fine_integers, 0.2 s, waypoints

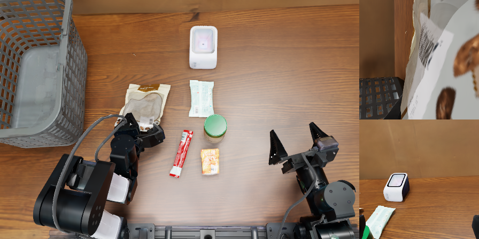R 241 -202 203, 97 22 -3, 22 -96 -16, 101. L 329 226 71, 92 7 -39, -39 -8 -92, 21. Camera 24 34 915, 34 5 -94, 0 -100 -5
24096,-20191,20297,-20854,-721,-19805,10123,32914,22583,7131,-15913,13943,-9728,2101

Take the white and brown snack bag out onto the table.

24095,-20187,20315,-20837,-723,-19819,10122,32320,23316,6149,-15996,14119,-8914,1728
